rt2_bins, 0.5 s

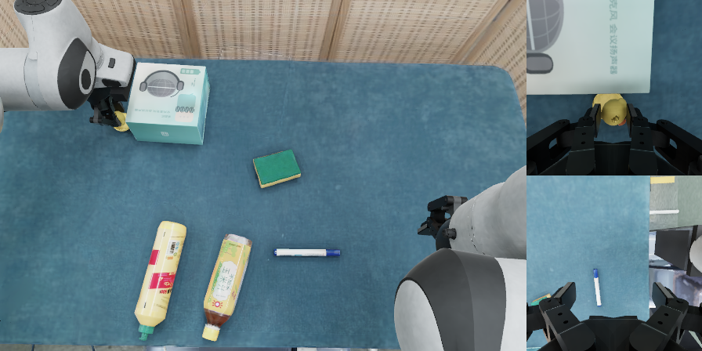R 329 -248 311, -3 -1 -100, -100 -1 3, 85. L 640 338 69, -2 -2 -100, -100 -2 2, 29. Camera 238 -17 853, 34 1 -94, 9 -100 2

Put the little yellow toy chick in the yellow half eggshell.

0 128 128 128 128 128 128 0 128 128 118 129 129 129 255
